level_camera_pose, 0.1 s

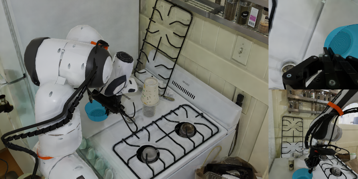R -118 992 1005, -24 96 11, -83 -26 49, 4. Camera 1084, 0 65 76, 100 0 0
R471748501476596511417474549004

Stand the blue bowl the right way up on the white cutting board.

R470751502477597512416474547000
